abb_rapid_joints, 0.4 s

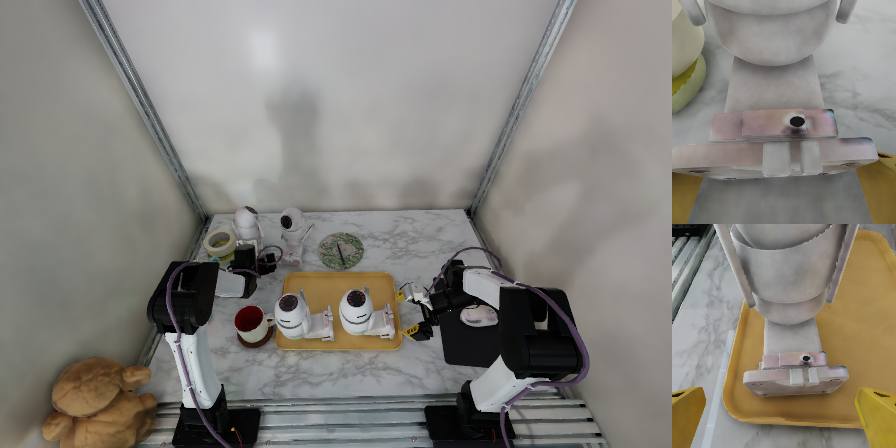R joints -2 93 49 -53 -56 -98, 238 -174 95, -3 84 -55, 100 2 -1, 93. L joints -3 116 51 30 -11 -8, 492 304 31, 81 14 -57, 18 -98 2, 91. Camera -116 -2 841, 69 1 -72, -1 -100 -2
T_ROB_R: MoveAbsJ [-1.8,93.0,49.0,-53.1,-56.4,-98.2], vmax, fine, tool0;
T_ROB_R: g_MoveTo 92.7;
T_ROB_L: MoveAbsJ [-2.8,115.7,51.4,29.5,-11.2,-8.0], vmax, fine, tool0;
T_ROB_L: g_MoveTo 91.5;

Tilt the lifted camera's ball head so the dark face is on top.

T_ROB_R: g_MoveTo 93.0;
T_ROB_L: MoveAbsJ [-2.8,116.6,51.9,30.4,-12.2,-8.2], vmax, fine, tool0;
T_ROB_L: g_MoveTo 93.0;
